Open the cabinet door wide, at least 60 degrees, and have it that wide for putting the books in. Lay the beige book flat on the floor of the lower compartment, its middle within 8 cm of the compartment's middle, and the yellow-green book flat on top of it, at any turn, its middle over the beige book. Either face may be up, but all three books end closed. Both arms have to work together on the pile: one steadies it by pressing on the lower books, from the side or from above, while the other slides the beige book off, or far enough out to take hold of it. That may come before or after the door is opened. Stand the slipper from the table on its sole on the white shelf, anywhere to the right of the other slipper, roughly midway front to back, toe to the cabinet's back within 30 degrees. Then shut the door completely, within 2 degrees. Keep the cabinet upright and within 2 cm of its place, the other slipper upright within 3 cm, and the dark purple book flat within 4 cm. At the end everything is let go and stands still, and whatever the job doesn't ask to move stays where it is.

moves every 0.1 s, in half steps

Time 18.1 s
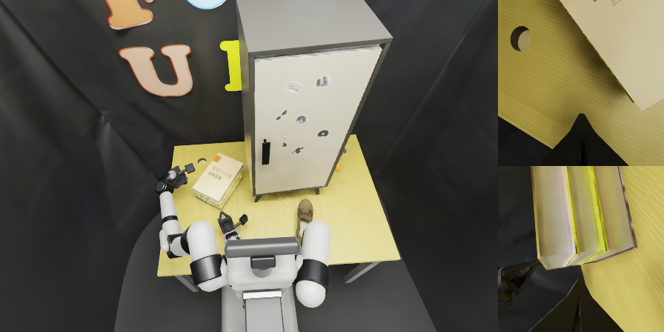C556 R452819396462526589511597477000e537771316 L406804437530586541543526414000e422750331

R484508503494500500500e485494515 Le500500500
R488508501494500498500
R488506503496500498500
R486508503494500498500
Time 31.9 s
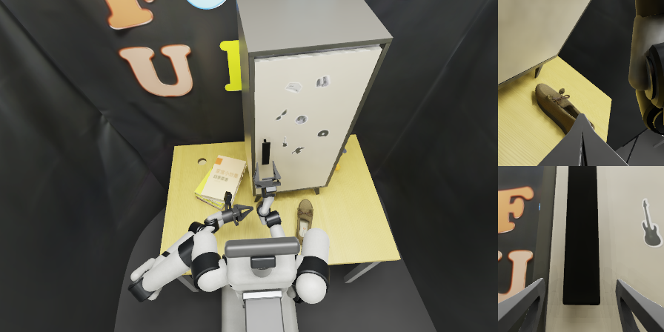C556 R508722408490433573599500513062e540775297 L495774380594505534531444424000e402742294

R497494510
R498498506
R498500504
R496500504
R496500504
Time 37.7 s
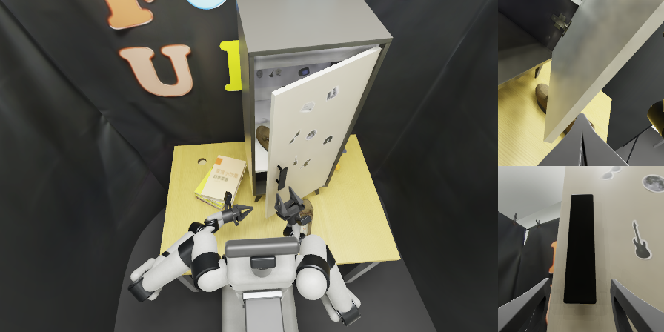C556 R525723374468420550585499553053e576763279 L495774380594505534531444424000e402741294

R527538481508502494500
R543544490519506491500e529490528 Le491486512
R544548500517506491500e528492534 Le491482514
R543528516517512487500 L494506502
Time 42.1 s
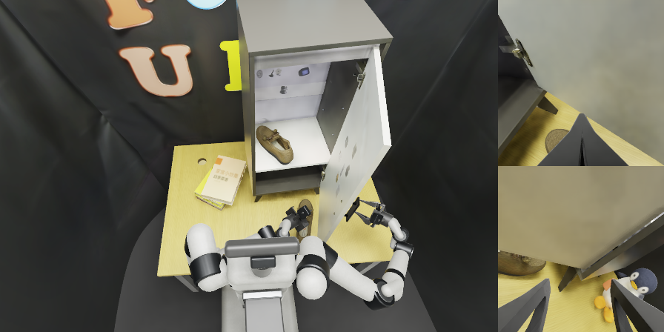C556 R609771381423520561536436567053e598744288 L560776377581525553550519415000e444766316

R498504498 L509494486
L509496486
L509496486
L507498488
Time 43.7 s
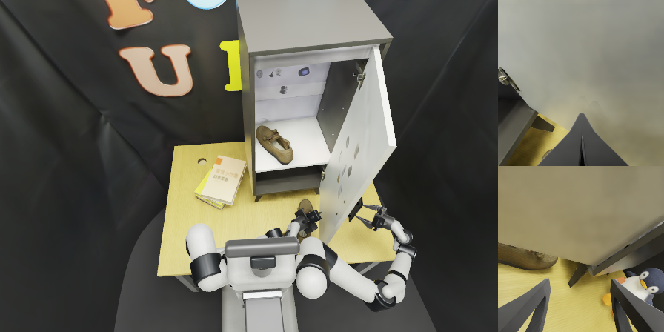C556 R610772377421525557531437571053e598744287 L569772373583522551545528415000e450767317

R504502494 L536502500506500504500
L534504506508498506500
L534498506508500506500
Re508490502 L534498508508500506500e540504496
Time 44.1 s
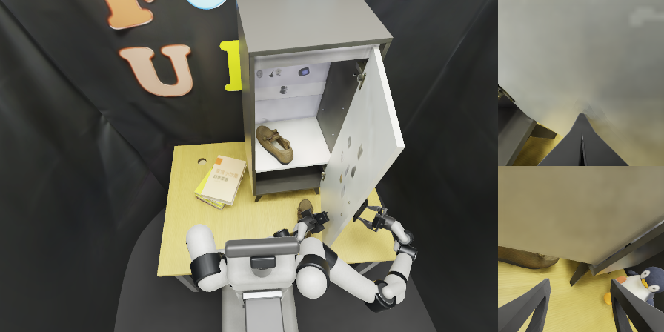C556 R610773376422526556531437571053e598743286 L576772374582522553544536418000e458768317

Re508490502 L529498512508498504500e538506492
L532502506506500504500
L530504508506500506500
L530498506506500504500
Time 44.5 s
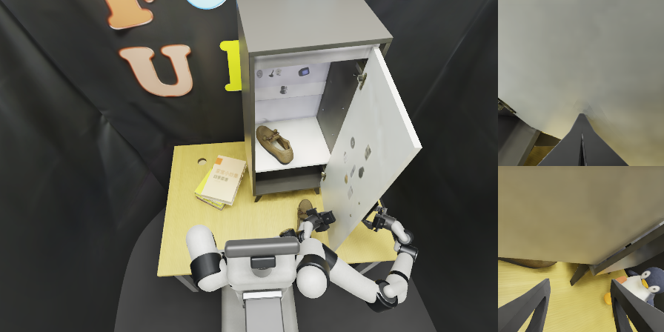C556 R610772376422526556530437571053e599742286 L582773375581522554543542420000e464768317

L526498505506500504500e530500496
L520498505506500504500e524502491
L514502501
L510504501
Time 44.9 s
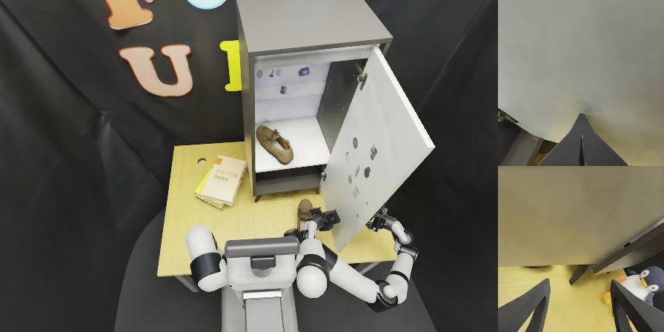C556 R610772376422526557531437571053e599742286 L585772376580522555542546422000e468768317

L512504503502500502500
L516502503
L516502503502500504500
L512498501
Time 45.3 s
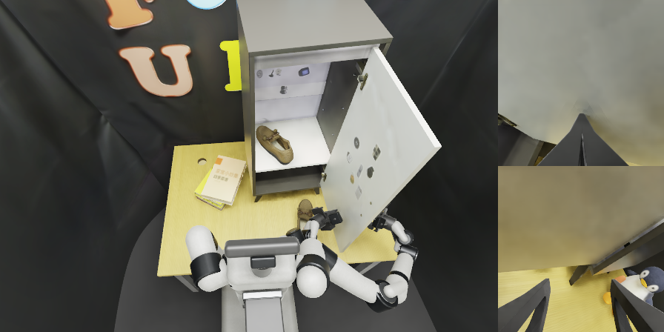C556 R610772376422526557531437571053e599742286 L588773377580523556541548422000e470767318

L508498500e511502491
Le505504488
L502504498
hold
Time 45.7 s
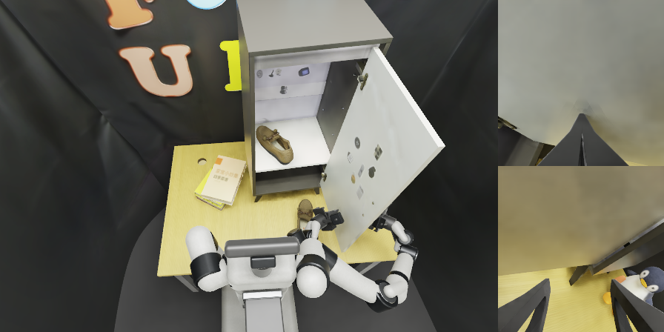C556 R610772376422526557531437571053e599742286 L588772376580523556540549423000e471767317

hold
hold
hold
hold
L484502497510514505540
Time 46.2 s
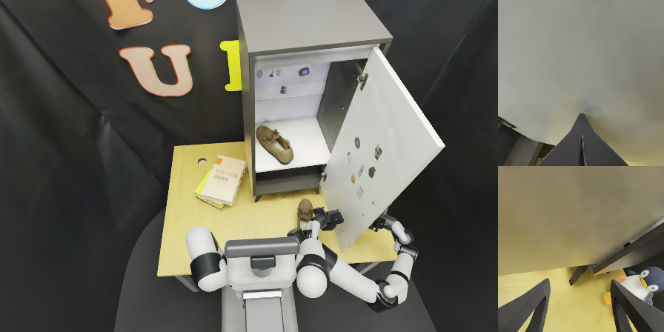C556 R610772376422526557531437571053e599742286 L588773376580523555539549422004e470767318

L468506492519526511540
L454512492525530517540
L450512491525530517540
L450506489527530517540
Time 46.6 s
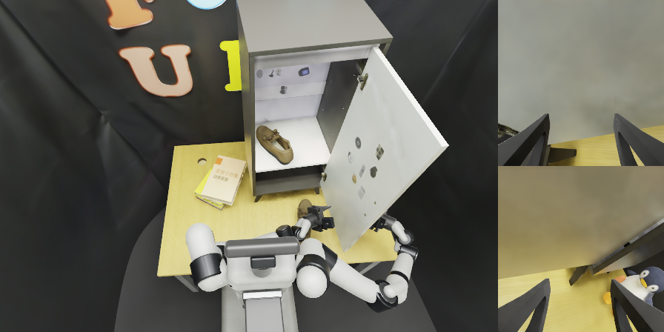C556 R610772376422526557531437571053e599742286 L582775374587525543520561423055e459765324

L448506489527528519534
L449508485527526519518
L451506481527528519507
L453510478527526521500
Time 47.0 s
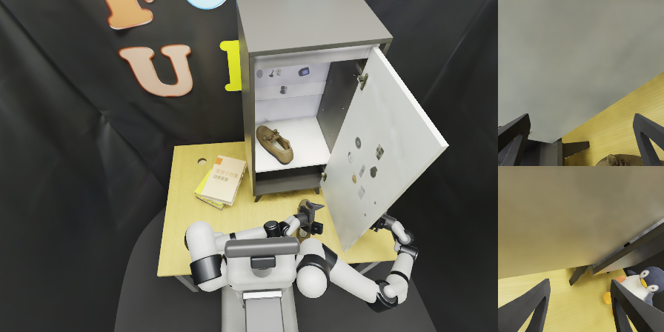C556 R610772376422526557531437571053e599742286 L573777372590530531498575433089e446758331

L451508481529524522500e445460521
L455506476529524522500
L455508476527522523500
L457508476527520525500
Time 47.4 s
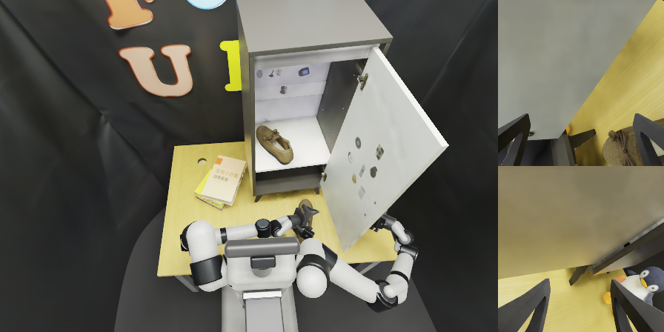C556 R610772376422526557531437571053e599742286 L564780368589540523476583450089e436750335

L457504478529520526500
L459506478529518526500
L459506480529518528500
L461506480527516527500
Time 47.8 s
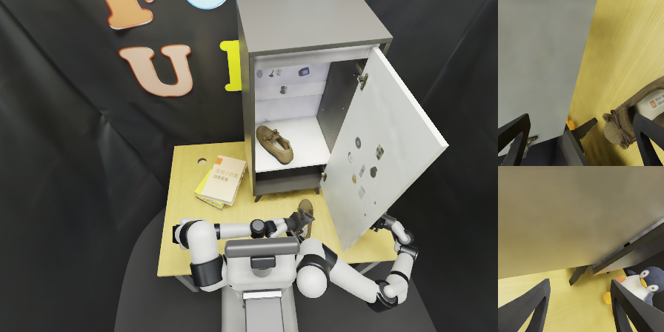C556 R610772376422526557531437571053e599742286 L555783363582553520452584473089e430740339

L461504482527514527500e478462509
L463508482526512529500e482468507
L465510480526510529500
L469510482526510529500
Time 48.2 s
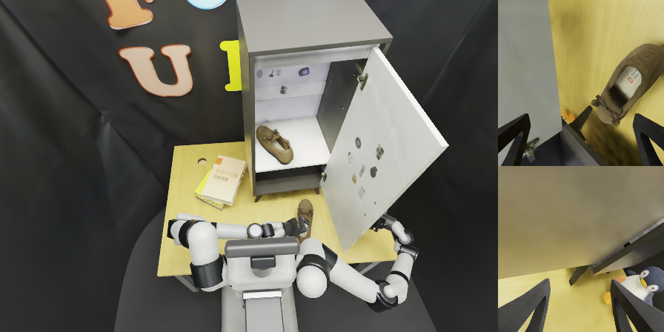C556 R610772376422526557531437571053e599742286 L548786359571566524434574492089e427734342

L469510486526508529500
L475516489524508531500
L483520489524508531500
L500536500524506529500
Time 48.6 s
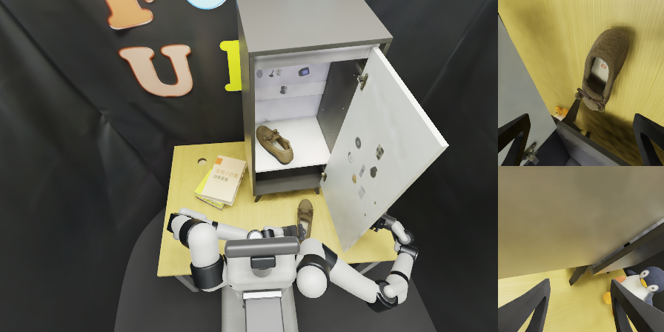C556 R610772376422526557531437571053e599742286 L544791356557576532419558507089e429730345

L503556510524504529500
L501546514515502519500
L511530511508502508500e520522499
L513530511506502506500e518526495
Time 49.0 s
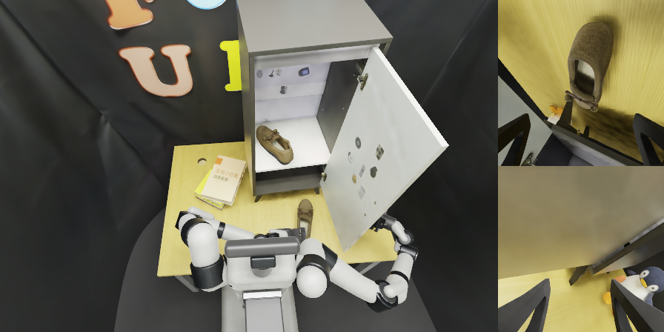C556 R610772376422526557531437571053e599742286 L544799359548578540412547513089e436733347

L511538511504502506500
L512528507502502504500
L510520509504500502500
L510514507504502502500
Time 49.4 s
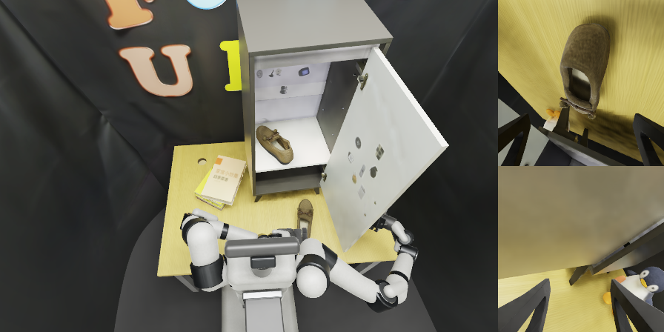C556 R610772376422526557531437571053e599742286 L546805361545579541411544514089e439736347

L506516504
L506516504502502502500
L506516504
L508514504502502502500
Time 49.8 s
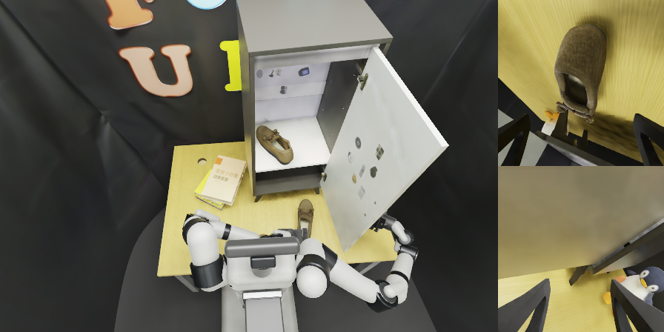C556 R610772376422526557531437571053e599742286 L547808362544579542410542515089e441737347

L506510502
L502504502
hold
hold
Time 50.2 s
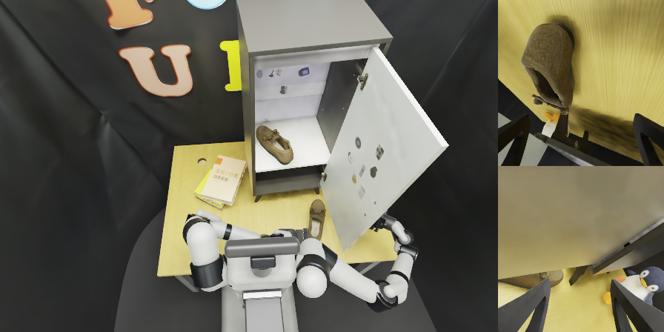C556 R610772376422526557531437571053e599742286 L548808362544580542410542515089e442738347

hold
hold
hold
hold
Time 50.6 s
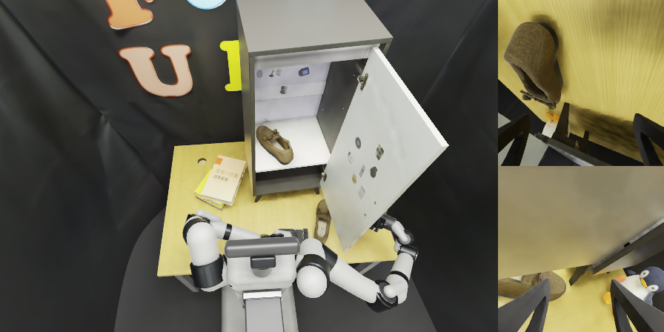C556 R610772376422526557531437571053e599742286 L548808362544579542410541516089e442738347

L515464481500504500500
L530428460500508500500
L557412453500512498500
L570422456498514496500
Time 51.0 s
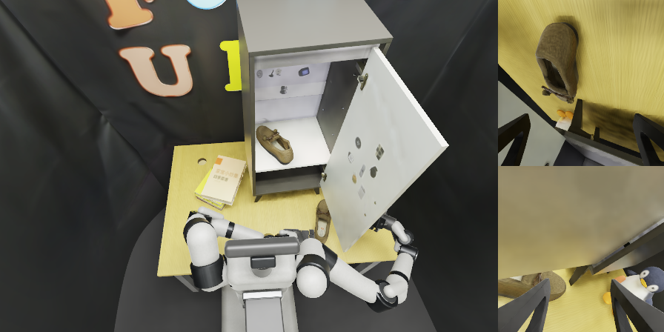C556 R610772376422526557531437571053e599742286 L552799358545579541411541519089e444736349

L559480485498508500500
L556518509
L545550522500502500500e543538486
L541556518e539540482
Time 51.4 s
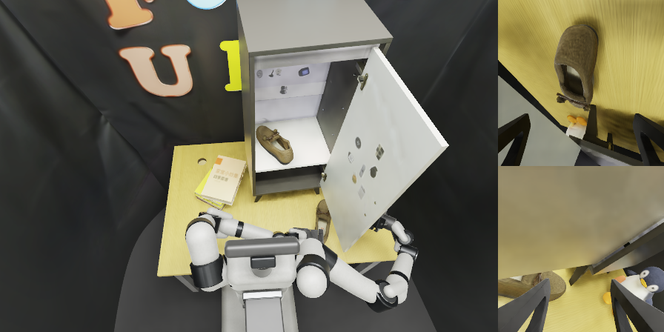C556 R610772376422526557531437571053e599742286 L563802360546580539411540523089e453740349

L543554516
L541540514
L539536518
L539542518
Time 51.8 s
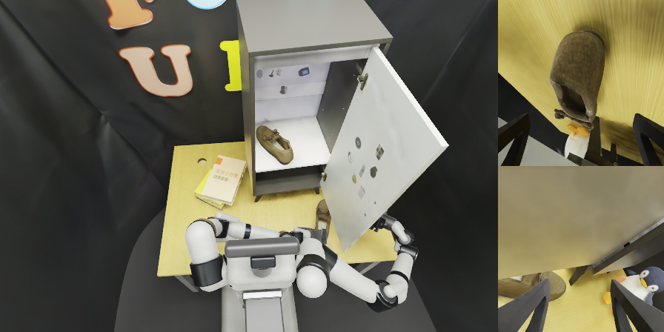C556 R610772376422526557531437571053e599742286 L569811363547580538412541523089e460745347

L537546520
L537544518
L535536516
L531530512
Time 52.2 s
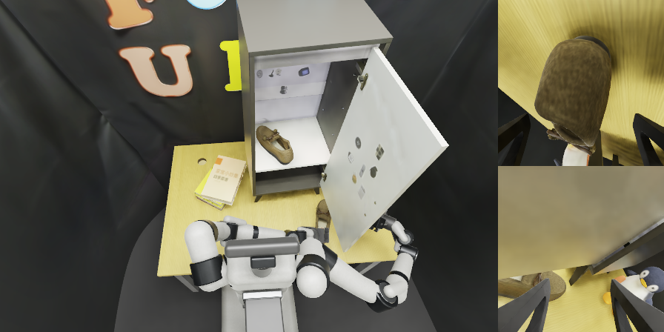C556 R610772376422526557531437571053e599742286 L575822368546580539411540523089e469748344

L528522509
L520510505
L516508503
L516510503
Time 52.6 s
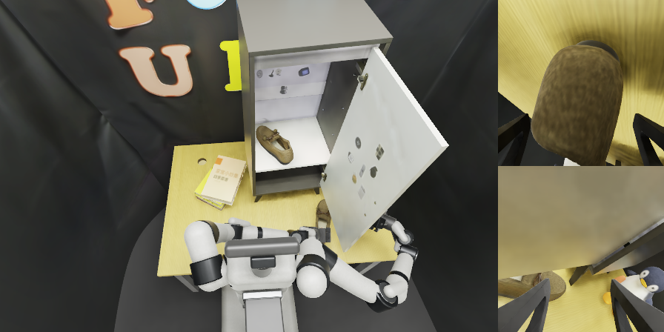C556 R610772376422526557531437571053e599742286 L578826370547580538412541523089e474749342

L512512505
L512508505
L514506505
L514508505
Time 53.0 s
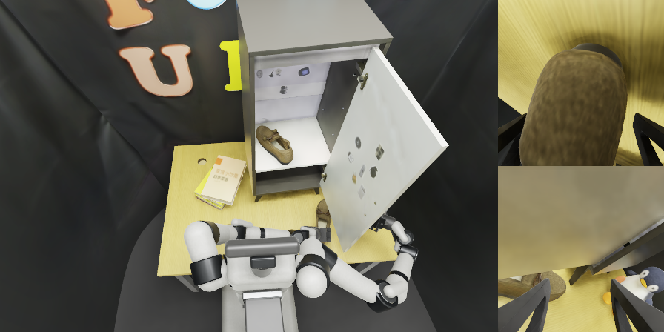C556 R610772376422526557531437571053e599742286 L580828371547580538412541523089e477749341

L514508503
L510504501
L508498498
L506496498
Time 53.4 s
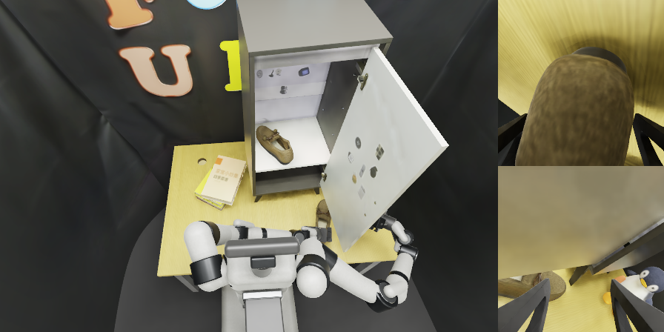C556 R610772376422526557531437571053e599742286 L581830372547580538412541523089e479749341

L504496498
L504498498
L504498498
hold
hold
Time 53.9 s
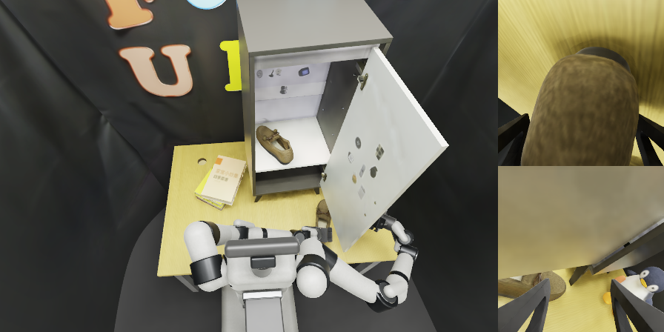C556 R610772376422526557531437571053e599742286 L581830372547579538412541523089e479749341

hold
hold
L500500500500500500460
L500500500500500500460
L500500500500500500460
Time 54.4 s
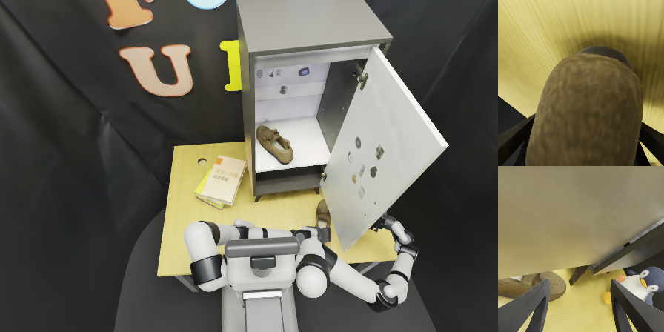C556 R610772376422526557531437571053e599742286 L582829372548579538412542523072e480749341

L496502502500500502460
L496502502500500500460
L498502500500500500460
L500500500
hold
L498480502
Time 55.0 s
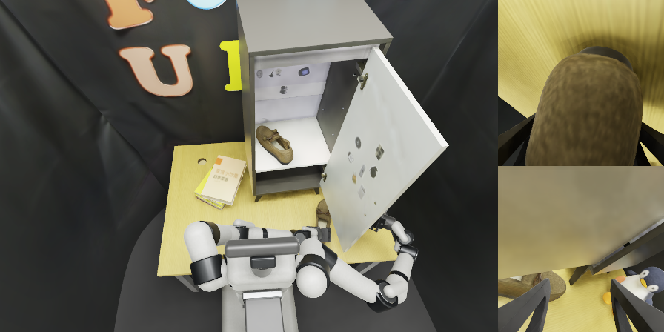C556 R610772376422526557531437571053e599742286 L581829372547579538412541523072e479749341

L500460502
L502444504
L506440502
L508458502
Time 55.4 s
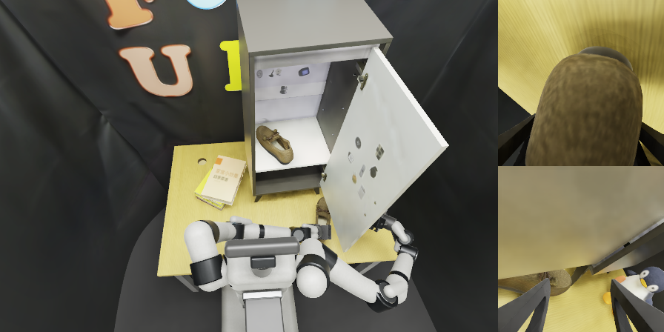C556 R610772376422526557531437571053e599742286 L581821372547580538412541523072e475747344

L506480502
L502494498
L504494498
L504492498
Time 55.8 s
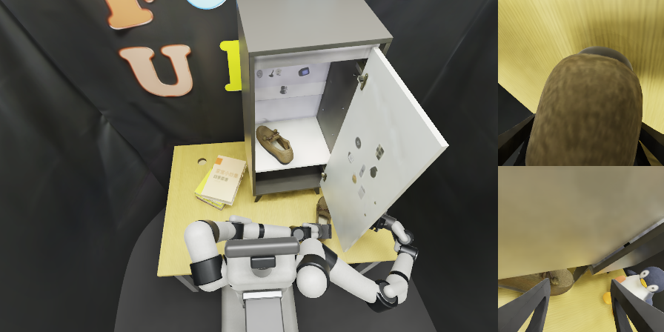C556 R610772376422526557531437571053e599742286 L581821372547580538412541523072e475747344

L506492498
L504494498
hold
L502496498
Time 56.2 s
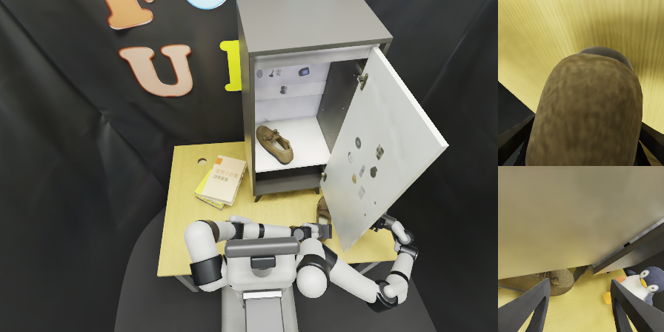C556 R610772376422526557531437571053e599742286 L581820372547579538412541523072e475747344

hold
hold
hold
hold
L458476490494488506490
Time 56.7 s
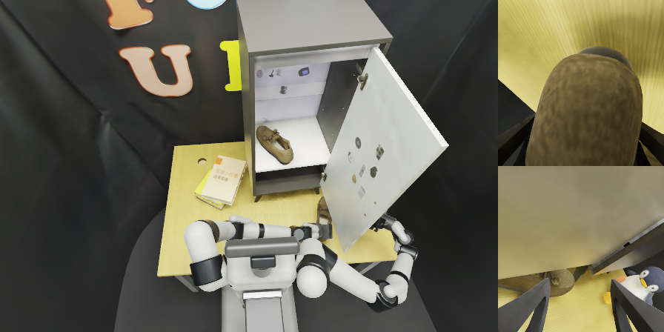C556 R610772376422526557531437571053e599742286 L580819371547580538412541522072e473746345

L419452480487476511490
L419420484495480510490
L432410492504486508490
L458392496512494503490
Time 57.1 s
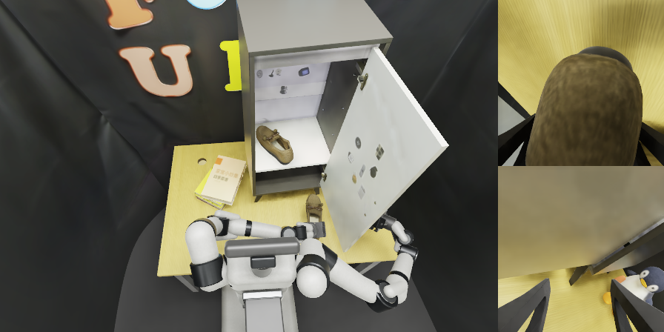C556 R610772376422526557531437571053e599742286 L567802368537583541407536510072e460742348

L478382497514500499490e461474516
L490380503518502497490e471476515
L494380508520500495490
L493382514520500497490
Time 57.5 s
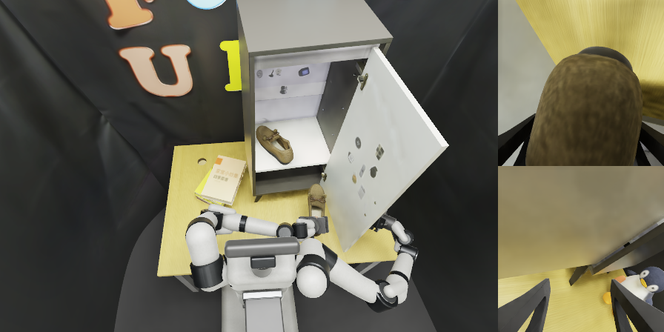C556 R610772376422526557531437571053e599742286 L565778366539578549408536516072e455736352

L499376518520502495490
L502376534520498493490
L502382540518494493490
L501398564512490495490
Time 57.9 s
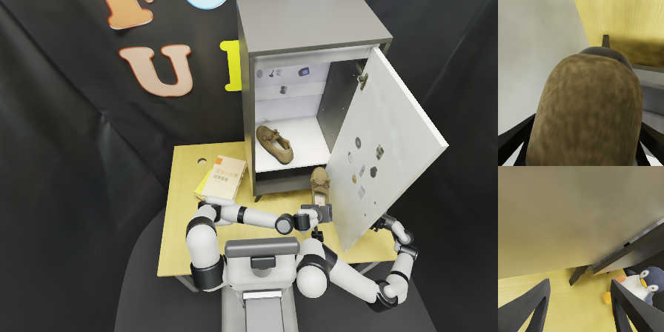C556 R610772376422526557531437571053e599742286 L565755373541570559409539517072e454728356

L502408580504488496490
L500438580496486498490
L502460570494488498490
L502478568492488500490
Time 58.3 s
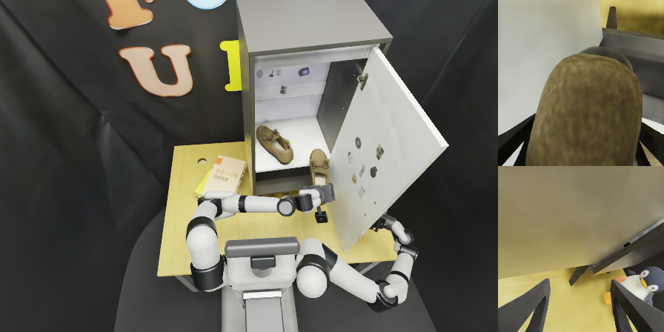C556 R610772376422526557531437571053e599742286 L565742387538570560410542509072e456723359

L499488556496490500490
L501486558496490500490
L501490562492490500490e515470511
L500482584490484497490e517464513
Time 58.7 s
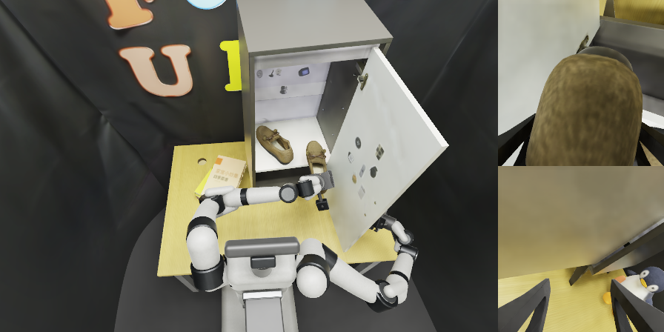C556 R610772376422526557531437571053e599742286 L565739399534573559409542500072e458721361

L501484560496488500490
L503490556494490500490
L505494564492488500490
L499492586492482498490
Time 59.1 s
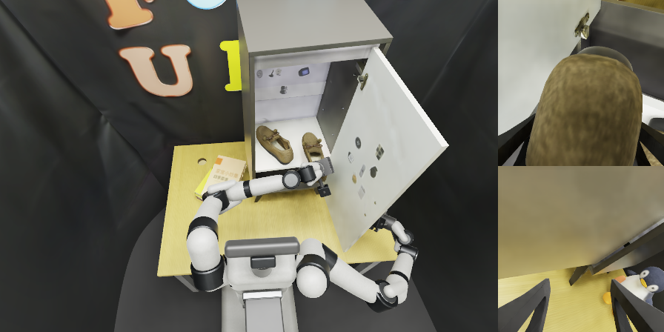C556 R610772376422526557531437571053e599742286 L565737409530576558410543492072e461717362

L501496558494488500490
L505500550494492500490e526472505
L507502564494488500490e534468506
L500500584496482502490
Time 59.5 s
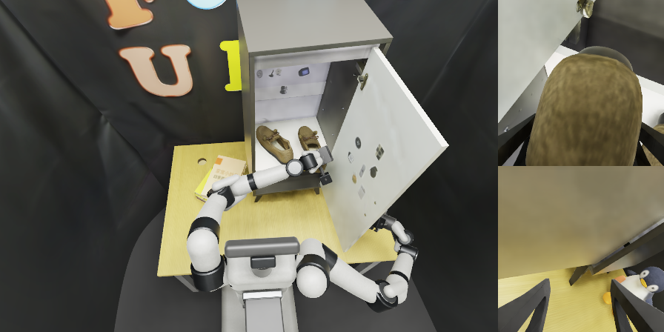C556 R610772376422526557531437571053e599742286 L565737424524579557412542480072e467712363

L501500558498488502490
L507506550500496500490
L505510562500496500490
L496514572500492500490
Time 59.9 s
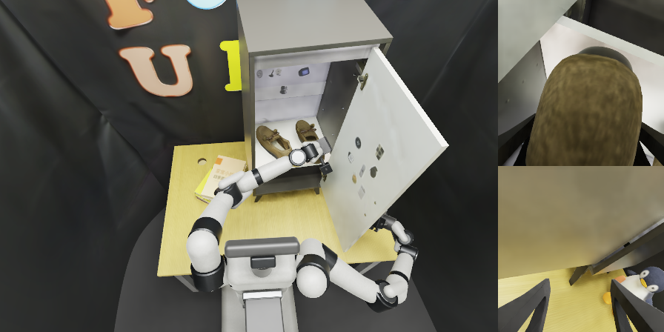C556 R610772376422526557531437571053e599742286 L565738435521580557413541475072e474709363

L495514556
L504514538
L504516530
L501518526
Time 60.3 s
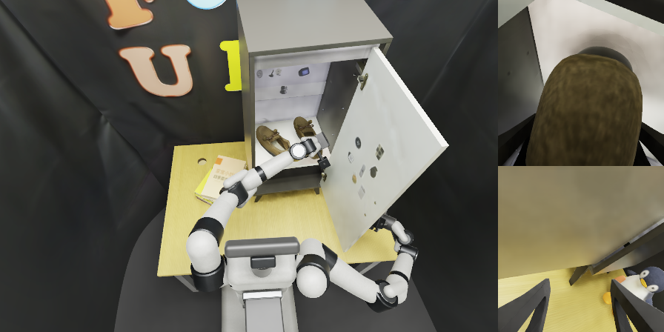C556 R610772376422526557531437571053e599742286 L565742443521579557413542474072e479707363

L499516522500498502490
L499512518
L501506510
L502508504
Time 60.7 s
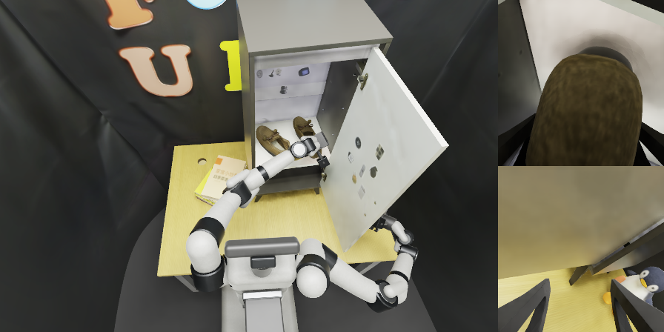C556 R610772376422526557531437571053e599742286 L565743445520580557413541473072e481706362

L498514504
L498520506
L496524506
L496522504
